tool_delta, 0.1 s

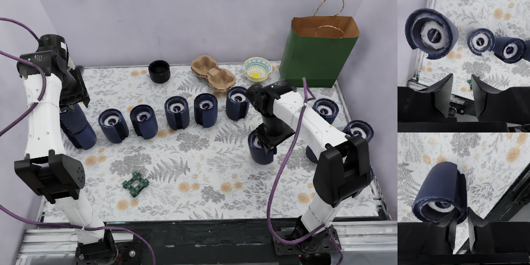R 198 808 455, 29 96 4, 44 -10 -90, 17. L -382 684 544, -18 89 41, 92 0 39, 35. Camera 952, -2 84 54, 100 3 0

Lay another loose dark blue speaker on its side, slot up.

R510498472514521495483 L475515496494502515501
